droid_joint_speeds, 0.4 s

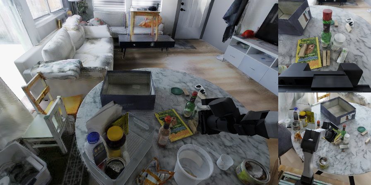R joints -1 109 70 -10 22 23, 461 -56 66, 61 -38 -70, -53 -85 0, 30. Camera 378 444 583, 57 -55 -62, -66 -75 5

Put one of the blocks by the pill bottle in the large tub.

[-0.04, 0.13, -0.02, 0.08, -0.06, -0.01, 0.58]
